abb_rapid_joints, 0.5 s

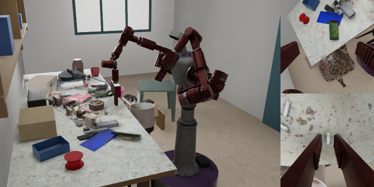R joints 33 82 -27 -75 118 73 62, 491 -143 30, 1 1 -100, -7 -100 -1, 18. L joints -33 51 -46 -115 -98 127 -37, 380 376 359, 56 -2 -83, -52 -78 -34, 92. Camera 962 1676 790, -32 -88 -34, -94 34 0
T_ROB_R: MoveAbsJ [32.9,82.2,-27.4,-75.3,117.7,73.5,62.3], vmax, fine, tool0;
T_ROB_R: g_MoveTo 18.4;
T_ROB_L: MoveAbsJ [-33.2,50.7,-46.0,-115.4,-98.3,127.1,-36.8], vmax, fine, tool0;
T_ROB_L: g_MoveTo 92.0;

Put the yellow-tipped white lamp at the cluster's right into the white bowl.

T_ROB_R: MoveAbsJ [31.9,82.4,-28.1,-75.8,116.9,72.1,63.1], vmax, fine, tool0;
T_ROB_R: g_MoveTo 17.0;
T_ROB_L: MoveAbsJ [-33.1,50.5,-46.0,-115.2,-98.2,127.1,-36.3], vmax, fine, tool0;
